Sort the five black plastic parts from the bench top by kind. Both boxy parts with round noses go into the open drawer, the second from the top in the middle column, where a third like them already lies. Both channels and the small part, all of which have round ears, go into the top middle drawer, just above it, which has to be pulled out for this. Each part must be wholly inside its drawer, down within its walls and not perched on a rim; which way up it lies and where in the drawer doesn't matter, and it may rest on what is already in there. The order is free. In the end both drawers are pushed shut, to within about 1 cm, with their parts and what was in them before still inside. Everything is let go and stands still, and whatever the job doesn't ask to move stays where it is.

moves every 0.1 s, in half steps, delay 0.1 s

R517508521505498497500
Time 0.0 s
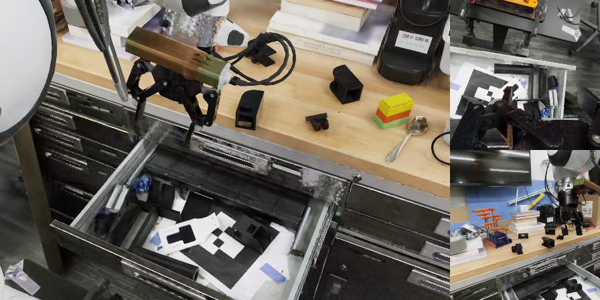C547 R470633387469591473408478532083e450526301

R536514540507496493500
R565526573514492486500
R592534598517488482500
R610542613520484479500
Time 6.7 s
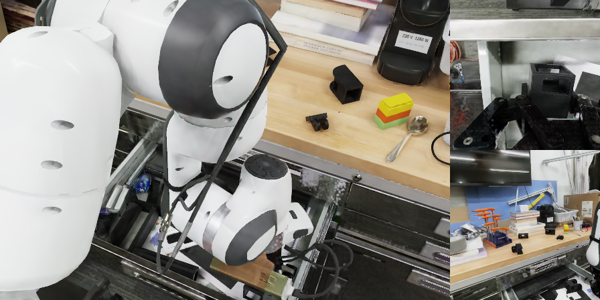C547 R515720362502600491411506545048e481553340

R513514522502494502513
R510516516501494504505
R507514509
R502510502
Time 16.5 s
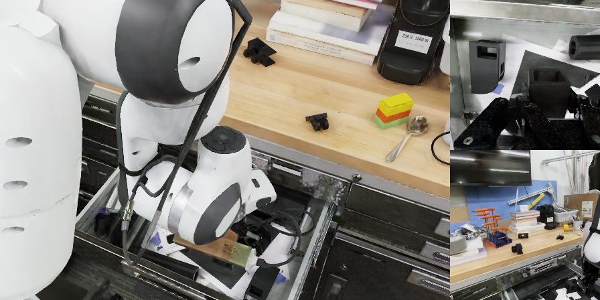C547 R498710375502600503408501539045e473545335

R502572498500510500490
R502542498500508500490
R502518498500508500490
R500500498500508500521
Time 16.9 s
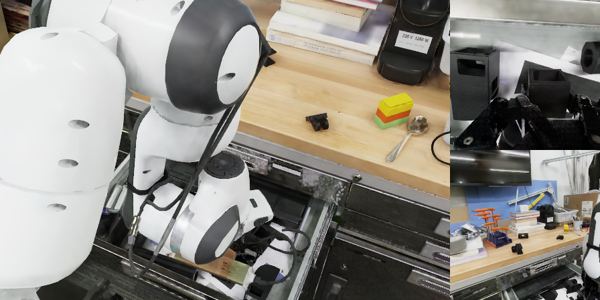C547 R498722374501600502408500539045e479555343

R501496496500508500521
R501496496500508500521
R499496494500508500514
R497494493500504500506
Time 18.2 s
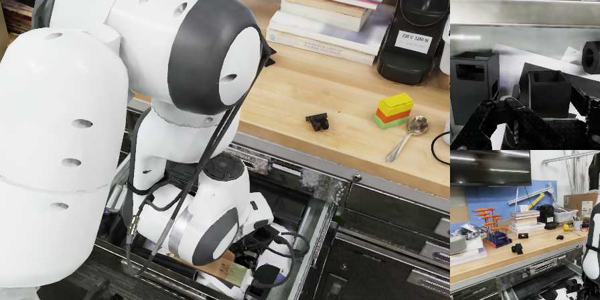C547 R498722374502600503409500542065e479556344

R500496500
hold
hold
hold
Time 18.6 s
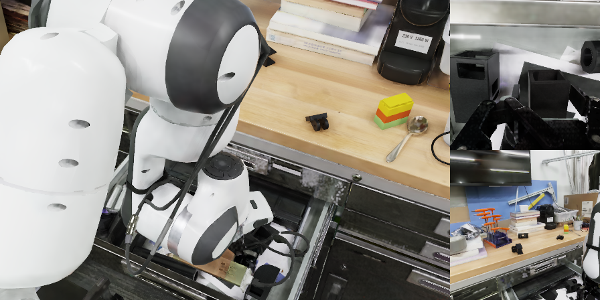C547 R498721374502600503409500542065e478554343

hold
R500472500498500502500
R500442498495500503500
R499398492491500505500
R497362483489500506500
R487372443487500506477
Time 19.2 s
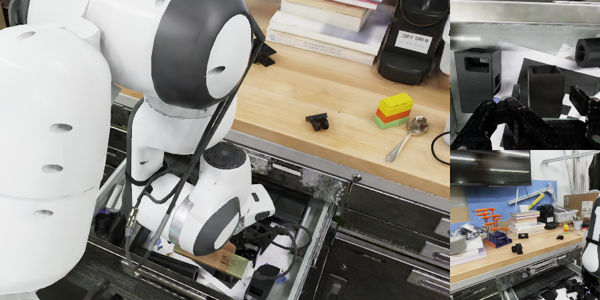C547 R498715374500600501409500542065e475549338

R477392403487500506477
R466436359487500504460
R460468332489498504464
R463504340491496505460
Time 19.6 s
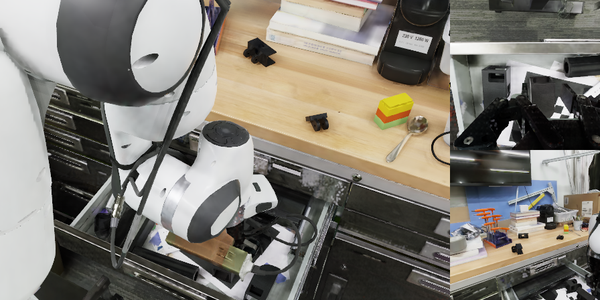C547 R495701362498600495411500545040e467537325

R471524364495494503466
R487562415500492500473
R501594456505492497482
R516596499507492495491
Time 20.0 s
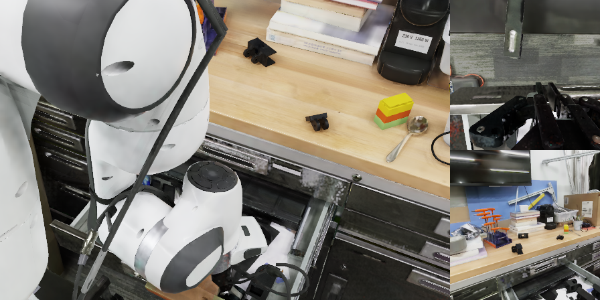C547 R489704343496600492411500546004e468535321

R524588528509490497500
R531566549511490498500
R538544565511492498500
R544528578515492494500
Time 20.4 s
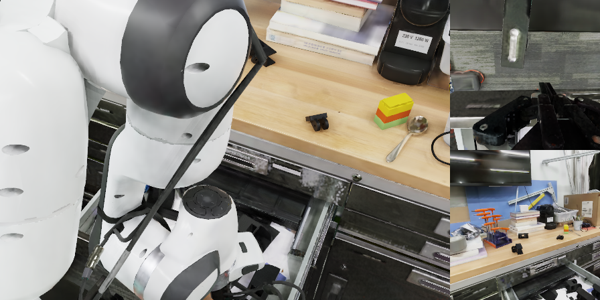C547 R491713344499600496411501545000e477544331

R548520591519494493500
R560516617526494490500
R574514647530494487500
R586514672537494486500
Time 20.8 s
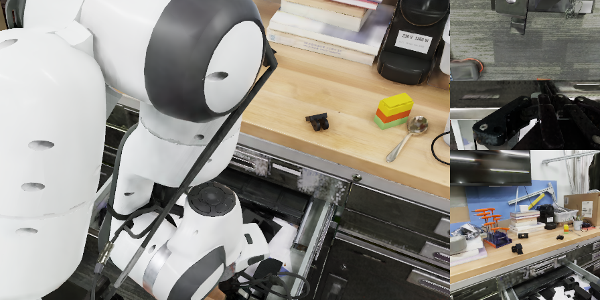C547 R495714352503600503410501545000e479547333

R594512687539496482500
R597512692541496482500
R595512691541498482500
R591514689541498484500
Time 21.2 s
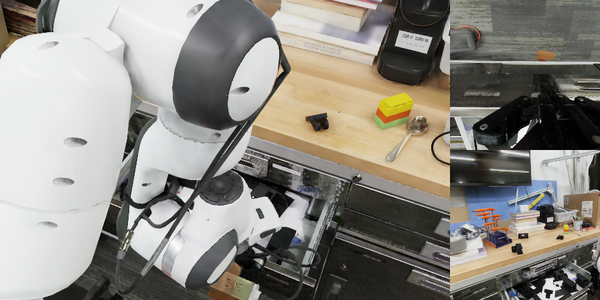C547 R504714370510598516410502543000e483552336

R590514684541498484500
R582516669537498486500
R577518654534498489500
R566518634526498492500
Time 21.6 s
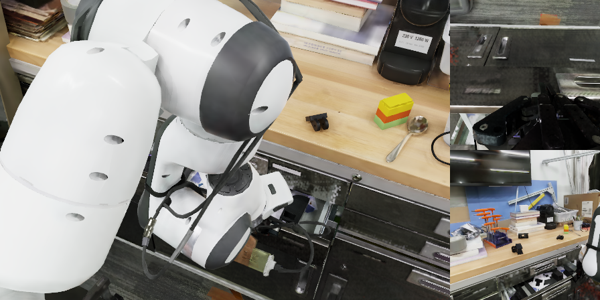C547 R516713396518592534410502543000e487560342

R558518617521498493500
R549516597515498496500
R542516582511498498500
R537516571508498499500
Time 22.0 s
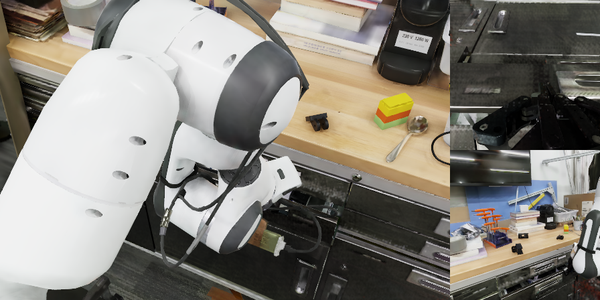C547 R522714408521589541410502543000e489566344

R534516564
R526518551
R522516538
R516518529
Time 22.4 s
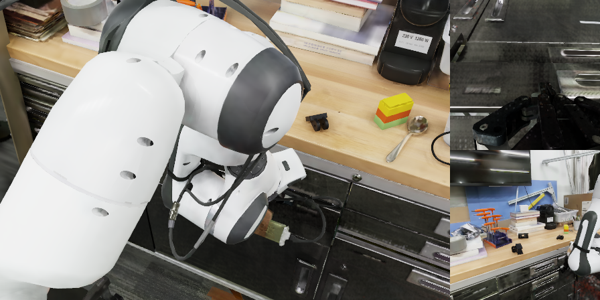C547 R525714416522587543410501543000e490568346

R513518522
R511518518
R509518518
R510516516
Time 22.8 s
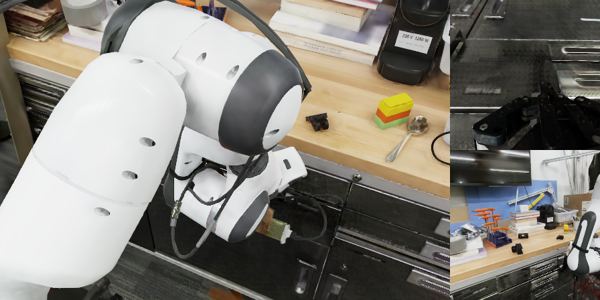C547 R526714417522587544410501543000e491569346

R510512512
R509508506
R506504501
R504498501
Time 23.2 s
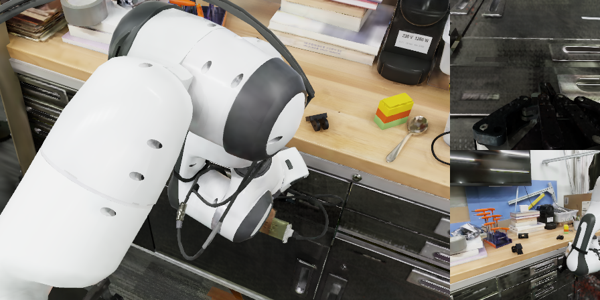C547 R527716419521587544409500542000e492571347

R502494500
R502494500
R502494500
R502494500
R502494500
R502494500
R502494500
R502494500
R489490478498500500500
R479486456
R468470434
R453458412
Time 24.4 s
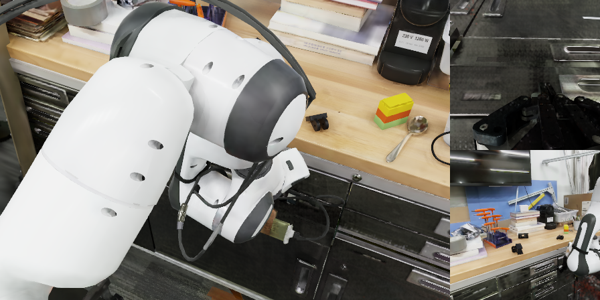C547 R527715418521587545410500543000e492571346

R450434421495500503514
R451410438495500503508
R452402470495500503525
R447406492495500503517
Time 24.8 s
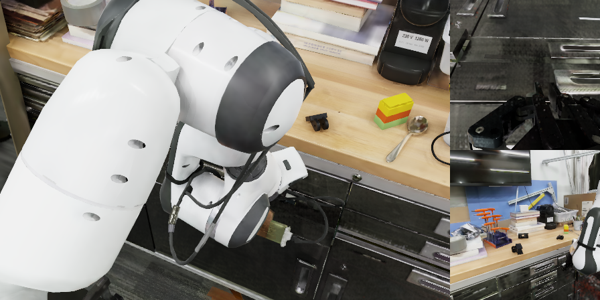C547 R525708413523586546410501543011e490565343

R441442505495500503538
R437474512495500503530
R448500498493502505521
R460516484491502505513
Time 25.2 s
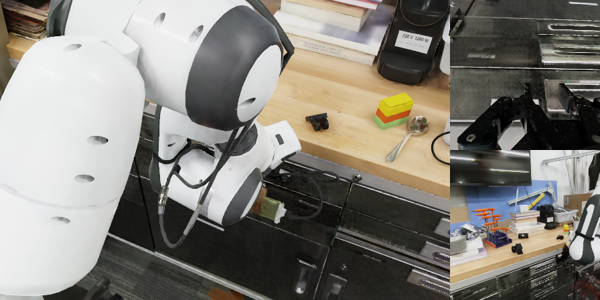C547 R520695419523584549409501541041e483555340

R476518472491504505505
R485518467491504505500
R487518468491504505500
R487518468491504505500
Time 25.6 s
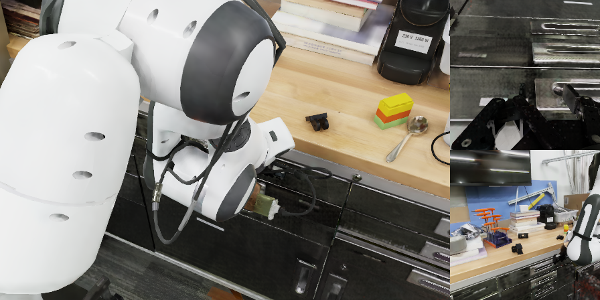C547 R518695420522585549409500541050e482555341

R486512471491502503500
R487506480
R490500488
R495496495
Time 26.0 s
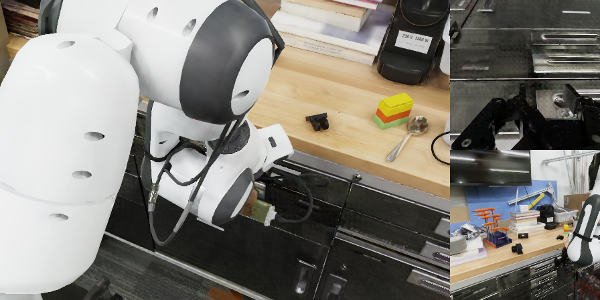C547 R517697417521587545410499544050e481554341

R500494498
R504496501
R504498501
hold
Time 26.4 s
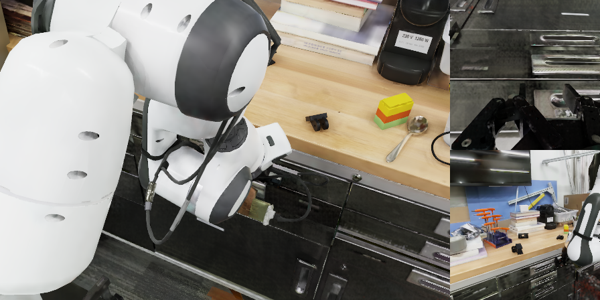C547 R516696417521587545410500543050e480554340

hold
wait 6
R506504513
R512504526
R518506539
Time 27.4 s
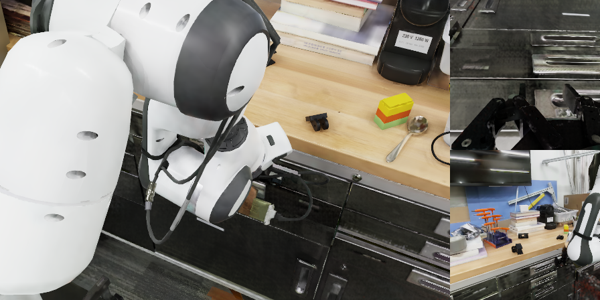C547 R516696417521587545409500542050e480553340

R523506548
R520508540
R516512529
R511514518
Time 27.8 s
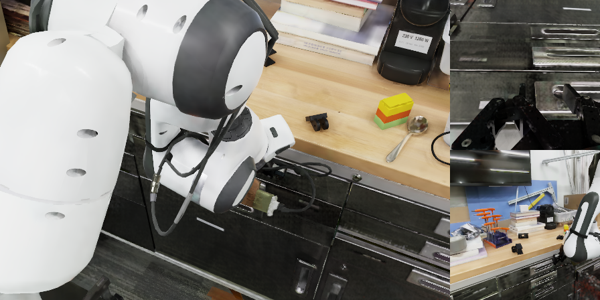C547 R518695421521587544409501542050e480554341

R508514513
R508514511502500500460
R508512513502500500460
R506510511502500500460
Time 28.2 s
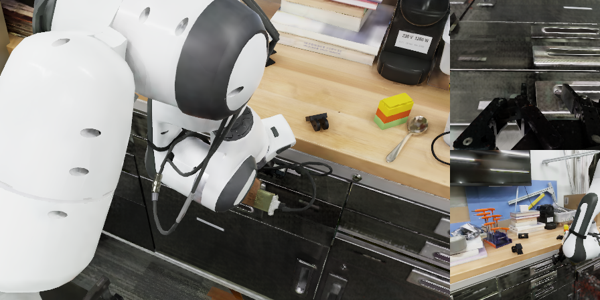C547 R519696422521587544409500542042e480555342

R505508509502500498463
R503504505502500498471
R503498505502500498480
R503498505502500498480
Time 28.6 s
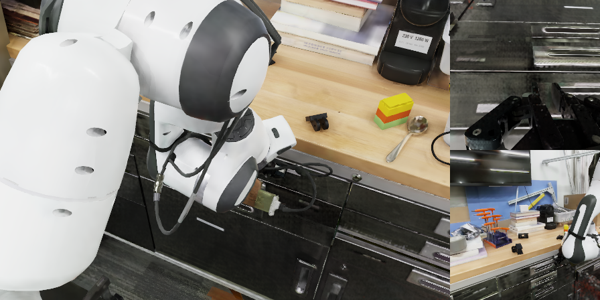C547 R519697422521587544410500543019e481556342

R503498505502500498480
R490498476498500500490
R476500448496500501490
R455500402489502502490
R435502360485502504490
R419502323479502507490
R406502301474502508490
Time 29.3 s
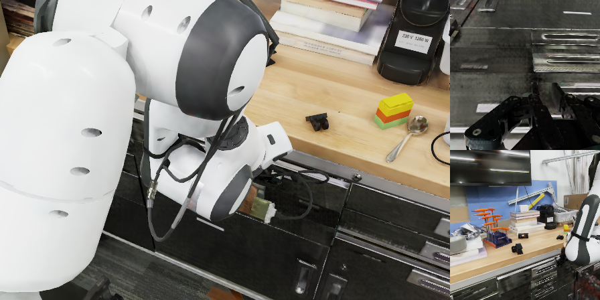C547 R516697416522587544410501543019e480554341

R402504292472502510490
R402504290470502509490
R414504314472502508490
R425506338476502508490
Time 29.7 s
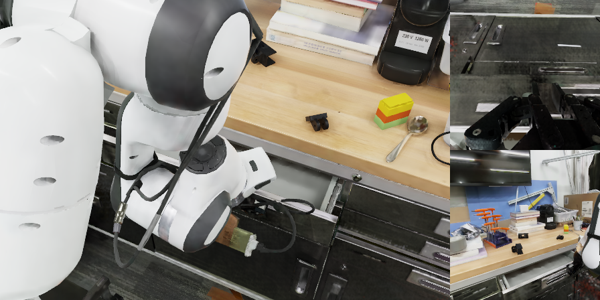C547 R506697394520591536410502543019e475547336

R446506384483500505490
R464506421487500504490
R478506450491500503526
R483506465491500503526
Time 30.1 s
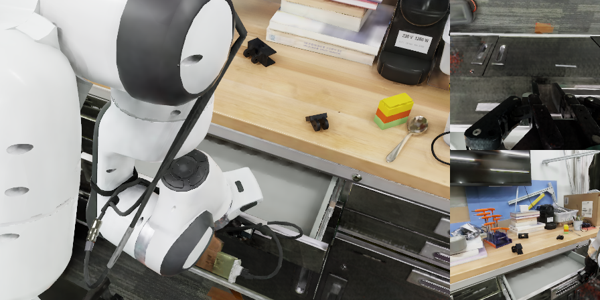C547 R499697381518593531410503544020e472543332

R487506470493500503526
R486504473493500503518
R489498480496500501510
R492496489
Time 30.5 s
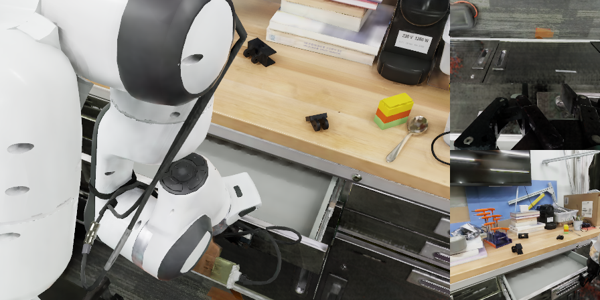C547 R498699378517594528410504544045e472543332

R495492495
R498490500
R502490500
R502492500
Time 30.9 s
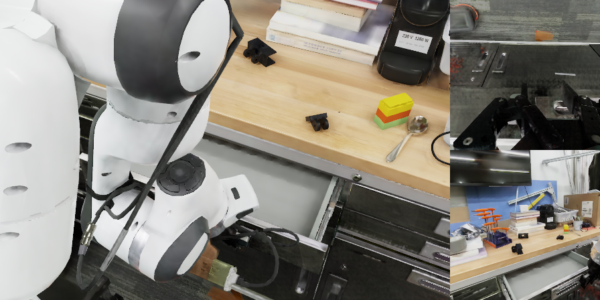C547 R497699377517595527410504543046e472543332

R502494500
hold
hold
hold
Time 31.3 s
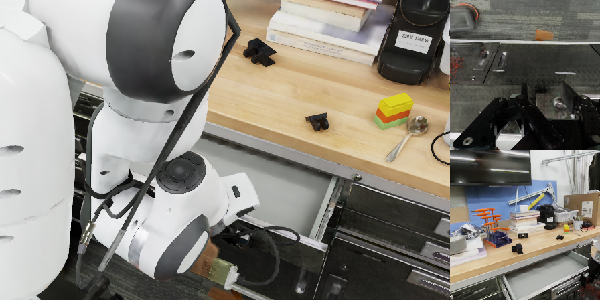C547 R498698377518595528410504544046e471541331

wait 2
R491488482491500505500
R483472465484500510500
R486422471480500513513
R493376483480498513513
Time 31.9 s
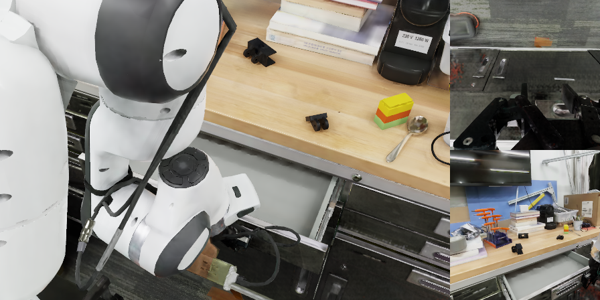C547 R496698374514597522410503544047e468539327

R490346515482490511519
R483334542485480508510
R470360584488464502512
R465392618492450499505
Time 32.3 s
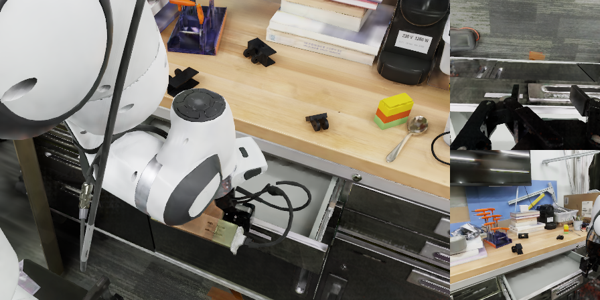C547 R494679376506599512407501538067e455528308

R459424641492440497506
R461448656492434497500
R464458664490430498505
R467464669490430498500
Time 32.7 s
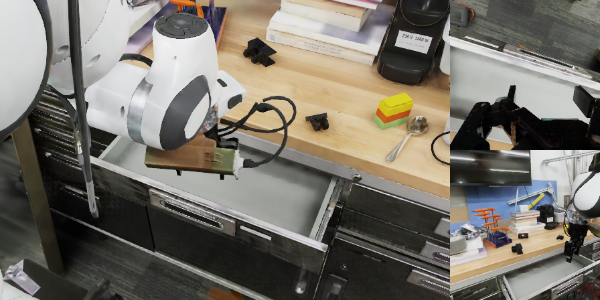C547 R485663394503599510400502509074e449526302

R468468675490430498505
R469472679490430498500
R471478682490432496500
R474484686490432496500
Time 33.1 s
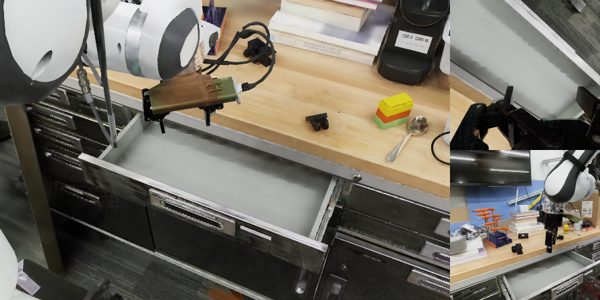C547 R477654416500600507404502474080e451529312

R480492689490434496500
R481500693492434497500
R488510692492436497500
R492518691493440495500
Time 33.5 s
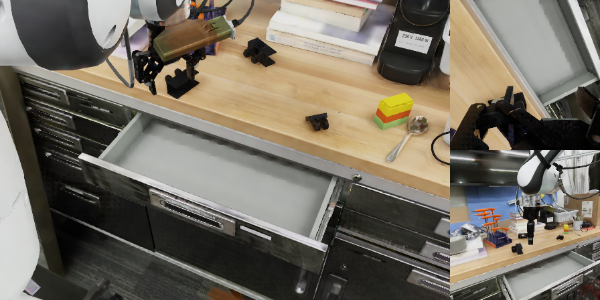C547 R470647439498600504418501442080e454535327

R498524666493452495500
R504528642495462495500
R515530600496476497500
R522530568498486498500
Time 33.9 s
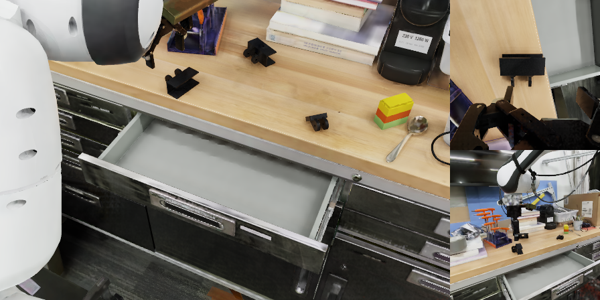C547 R465646458498600501435499424080e456545342

R526528543499494496500
R526526530
R523524524
R521524522
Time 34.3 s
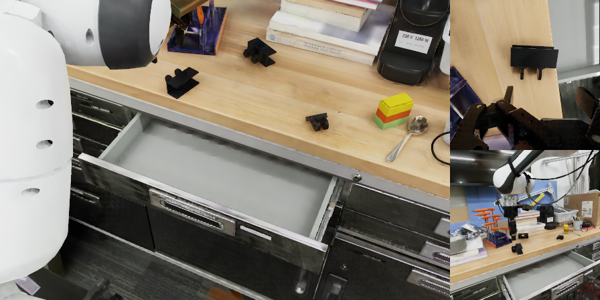C547 R466647463498600500438499421080e457550347

R516524517
R510520512
R507510507
R503502505
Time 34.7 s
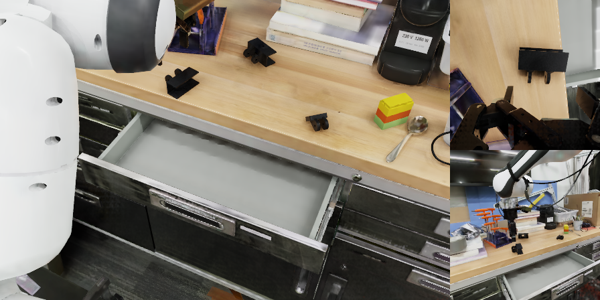C547 R468650465500600499439499421080e458552350

R500496500
R498494498
R499496496
R499498496
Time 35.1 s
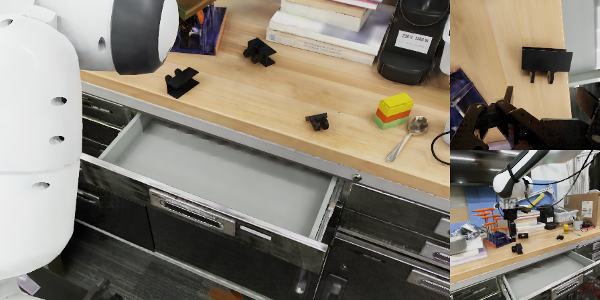C547 R468650466500600500439500421080e458553350

R499498494
R499498494
R499498494
R499498494
R501498494
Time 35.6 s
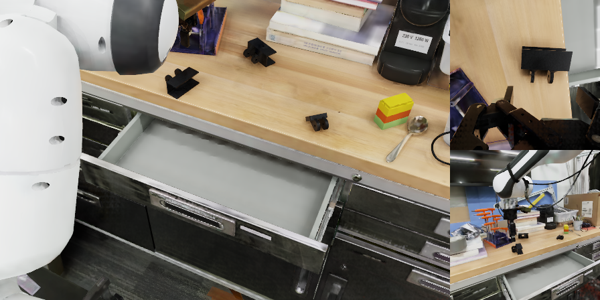C547 R468650466500600500438500421080e458553350

R497518493
R493540491
R493562493502502500500
R494576499
R495578503
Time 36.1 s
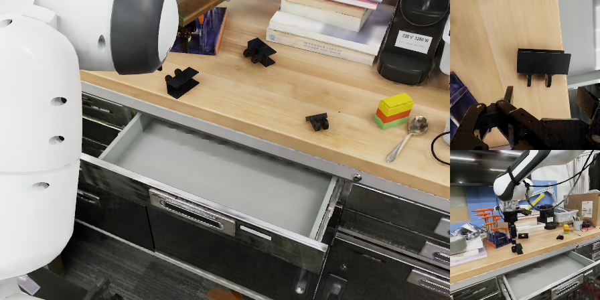C547 R467654464500600499438499422080e459553350

R499576506
R503554509
R504534511
R506516511
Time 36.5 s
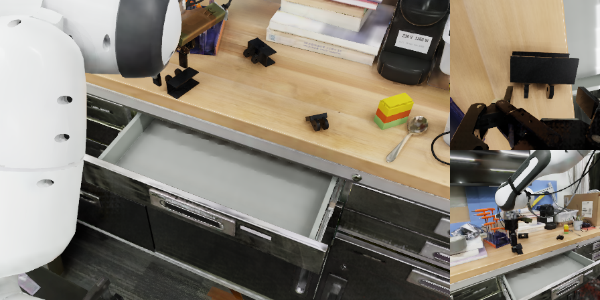C547 R466663464499600499438499422080e459555352

R506510511
R506508511502500498460
R506510511502500498460
R505510509502500498460
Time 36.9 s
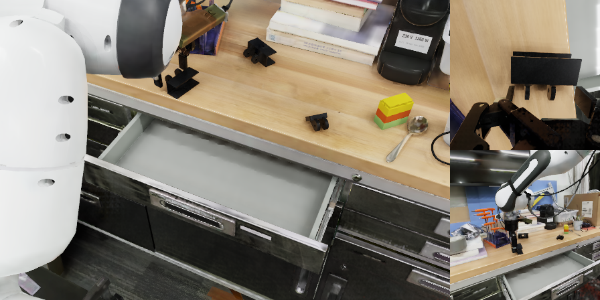C547 R467664464500600499438499422076e459556352

R503510509502500500460
R501508506500500500460
R499504504500500500460
R499500504500500500460
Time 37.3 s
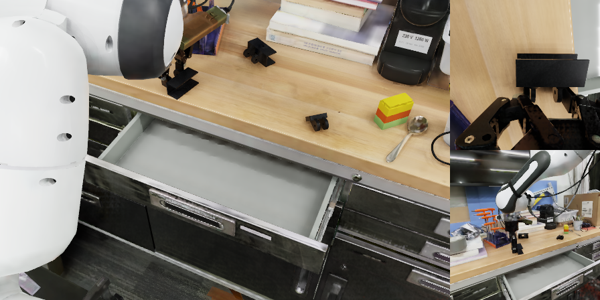C547 R467665464500600500438500422041e459556352

R499498504500500500462
R499468504500500500462
R500438502500500500462
R499418480500514500490
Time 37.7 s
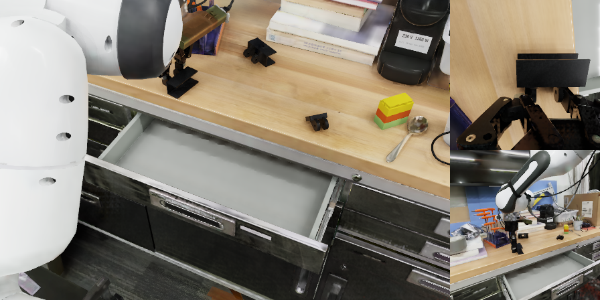C547 R467664465500600501438501422038e459556352

R498408451498526502490
R495426414496544501490
R492450383495558503490
R490472359495568505490
